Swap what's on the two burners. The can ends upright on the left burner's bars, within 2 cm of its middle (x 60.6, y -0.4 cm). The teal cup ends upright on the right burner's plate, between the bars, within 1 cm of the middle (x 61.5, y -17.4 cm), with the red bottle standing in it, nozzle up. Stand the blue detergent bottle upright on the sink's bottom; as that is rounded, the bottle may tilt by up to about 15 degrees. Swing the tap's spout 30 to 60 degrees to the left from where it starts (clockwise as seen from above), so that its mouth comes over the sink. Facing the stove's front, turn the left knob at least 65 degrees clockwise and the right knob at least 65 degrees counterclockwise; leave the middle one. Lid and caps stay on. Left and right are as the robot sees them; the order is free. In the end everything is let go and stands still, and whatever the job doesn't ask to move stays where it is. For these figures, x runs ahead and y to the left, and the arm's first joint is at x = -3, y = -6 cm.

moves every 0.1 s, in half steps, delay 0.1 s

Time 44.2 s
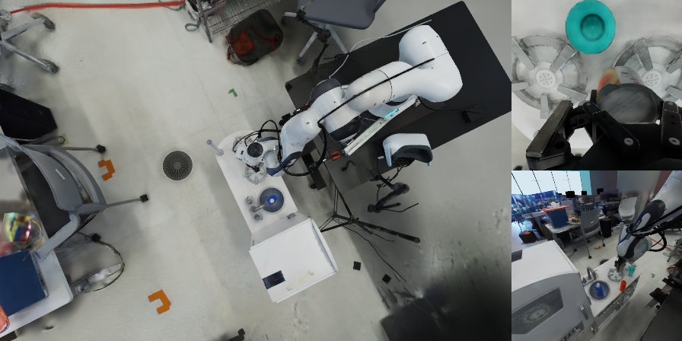C585 R492866293493600495545498410065e567715321

R525482464
R521488473
R516492480504504501490
R515496483504504501490
R513498483
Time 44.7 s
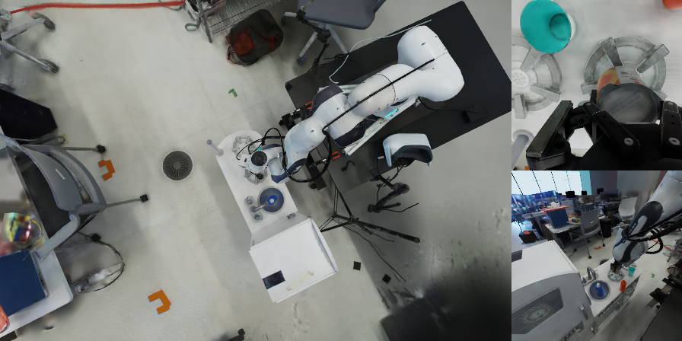C585 R496865284493600495545498410065e570715317

R513500485
R509506492
R506512499
R503516504
R498520502
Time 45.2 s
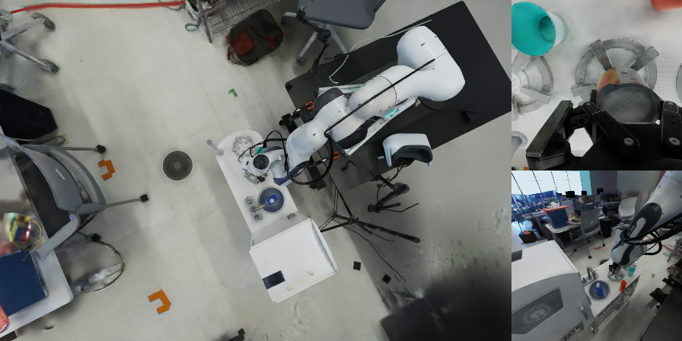C585 R498866281493600495544499410065e571715315

R494516501
R493512497
R493506497
R493502495
R493500495
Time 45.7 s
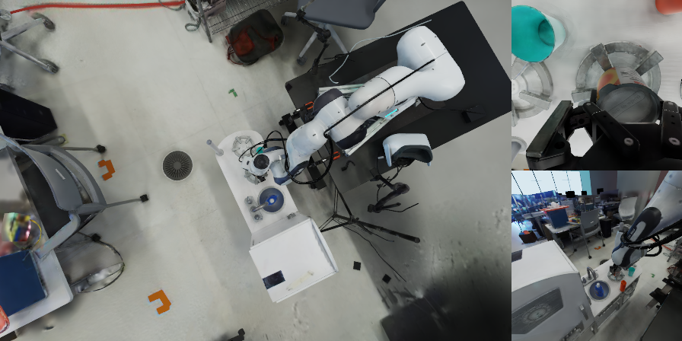C585 R499868282493600496544499410065e571718315

R493500497
R497502496
hold
hold
hold
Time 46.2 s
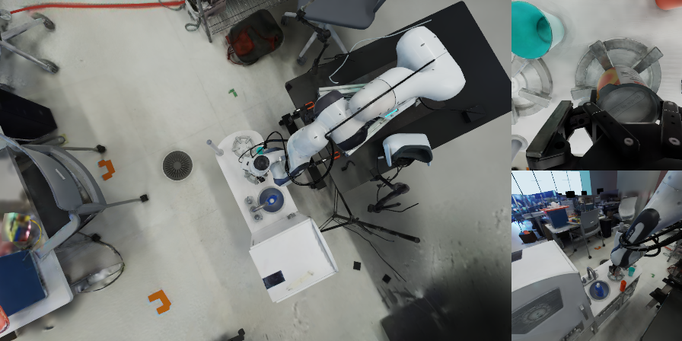C585 R498869281492600496543500410065e572718314

hold
R499498504
hold
hold
hold
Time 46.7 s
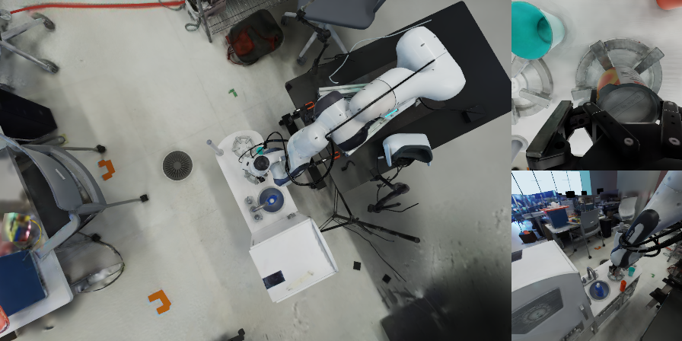C585 R498869282492600497543500410065e572719313

hold
R500498500500500500522
R500498500500500500522
R500498500500500500522
R500498500500500500515
R502478502500500500506
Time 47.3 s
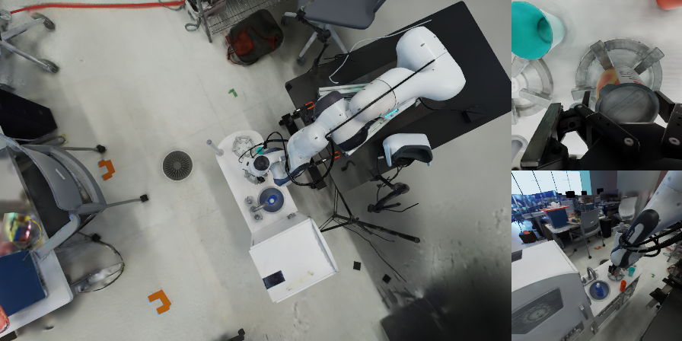C585 R498869282492600497543500410084e572718313

R504458501
R507434505
R512418510
R523412534
R534412558
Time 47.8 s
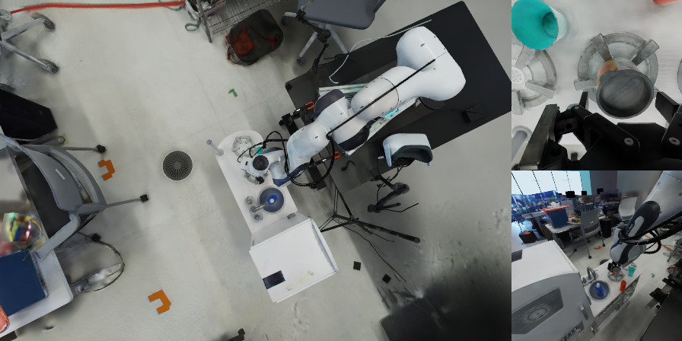C585 R496862281492600497542500409087e571713313

R544432585
R551452600
R552466595
R550474586
R547476572496494499500
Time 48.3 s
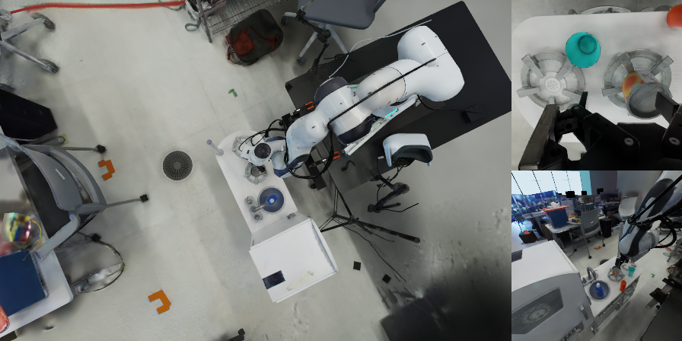C585 R499855296492600498541502409087e568700317

R540476557496494501500
R535476544496494501500
R529476533496494501500
R527478523498492502500
R524480518498492502500
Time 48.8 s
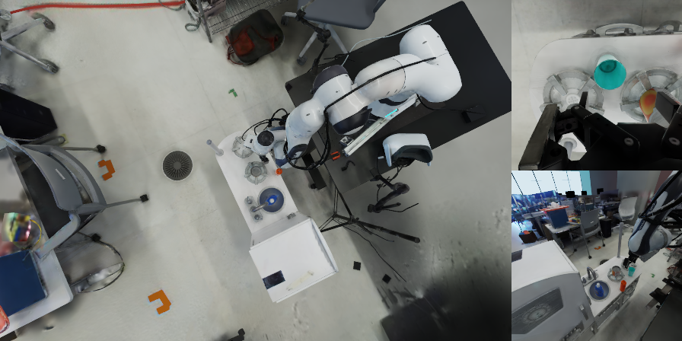C585 R503854308493600497540500408087e565695324

R522480516498492502500
R521482514498492502500
R519482514496494503500
R517482515496494503500
R517482511496492503500
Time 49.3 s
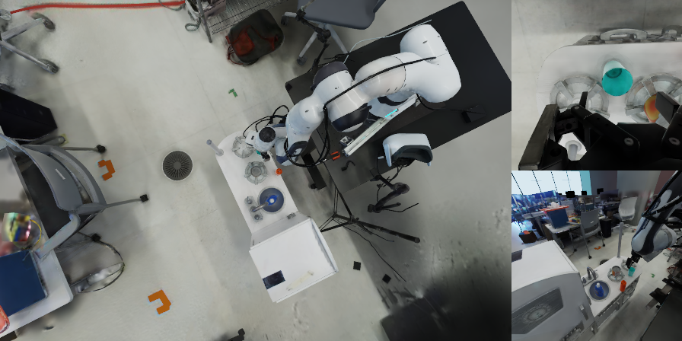C585 R505854311493600498540501408087e564694326

R515482505498492502500
R514482499498492502500
R513482495498492502500
R513484495498492502500
R511484496498492502500
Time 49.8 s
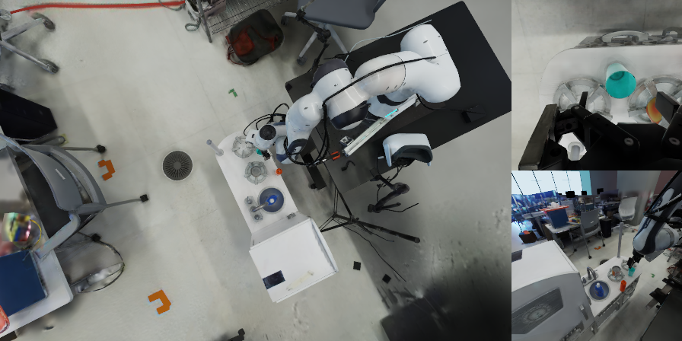C585 R505853313493600497540500408087e564693327

R512486498498494502500
R508488498
R504494501
hold
hold
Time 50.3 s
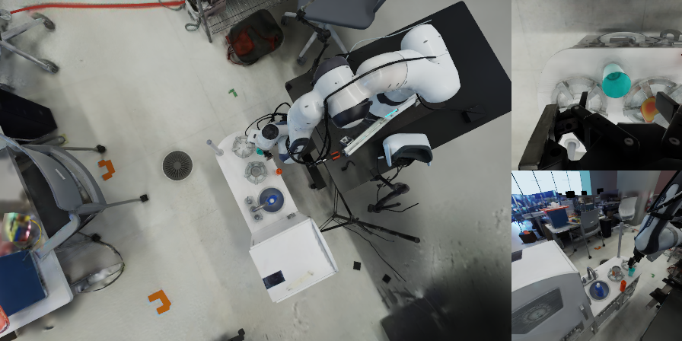C585 R507851312492600496543500410087e564691328

hold
R498504498
R498504498
R498504498
R498504498
R498504498
R498504498
R498504500
R493528497500500500483
R491548496500500500483
R489550496500500500486
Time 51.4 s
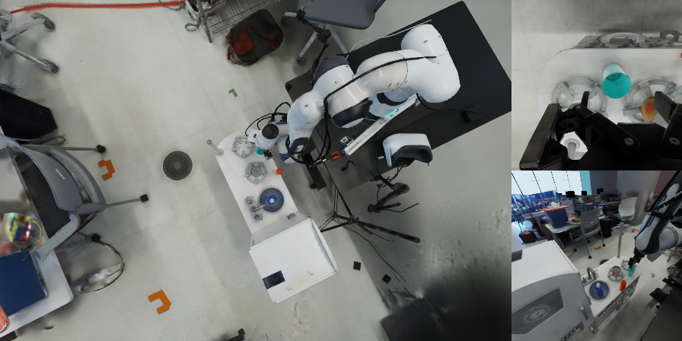C585 R507852312492600496543500410078e564691328

R489558496
R487558495
R485554495
R485548495
R485542495
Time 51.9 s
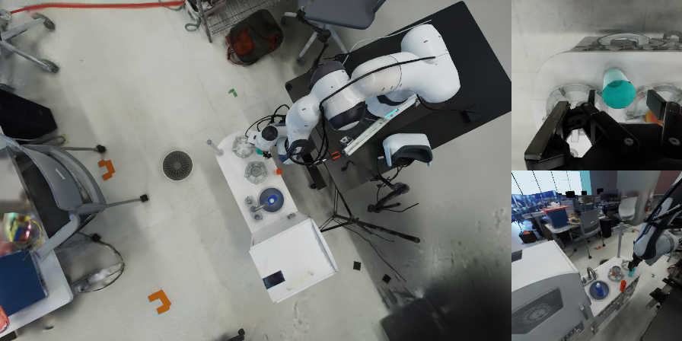C585 R507859312493600496543500410069e563698328

R487538497
R489534496
R489532498
R491532498
R491528498
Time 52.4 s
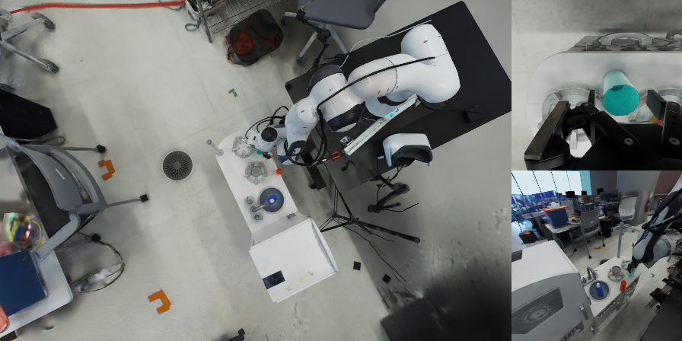C585 R506864312492600496543500410069e563703328

R491522498
R491516498
R491512498
R491510498
R494510499
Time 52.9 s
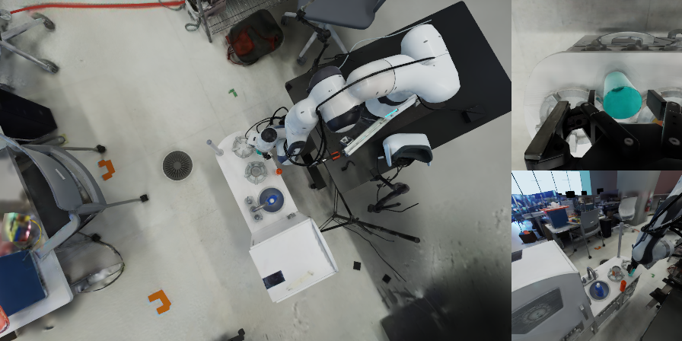C585 R506866312492600496543500410069e563706328

R498508500
R500506502
hold
hold
hold
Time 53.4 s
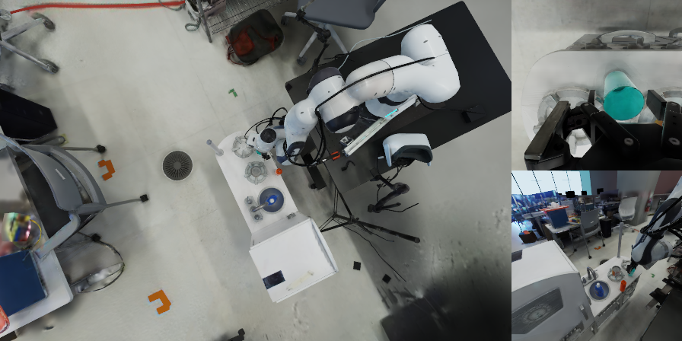C585 R505868311492600496543500410069e564707328

hold
hold
hold
hold
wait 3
R502498500500500500460
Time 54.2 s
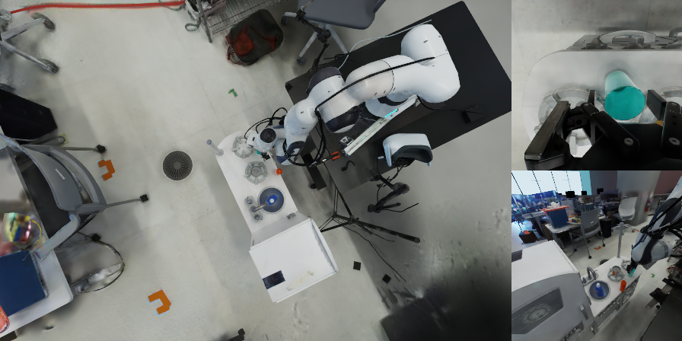C585 R505868312492600496543500410069e564707328

R502496500500500500460
R502496500500500500460
R502496500500500500460
R502496500500500500460
R502496500500500500460
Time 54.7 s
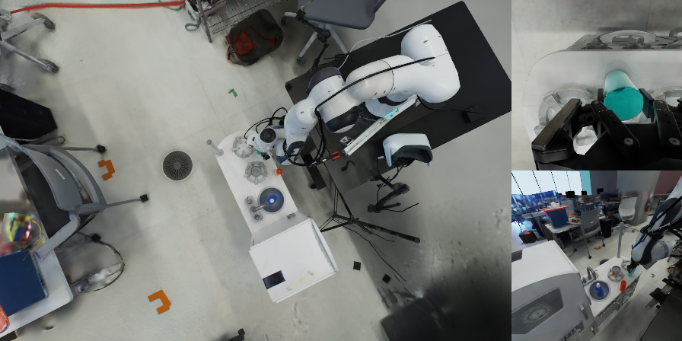C585 R505868312492600496543500410049e564707328

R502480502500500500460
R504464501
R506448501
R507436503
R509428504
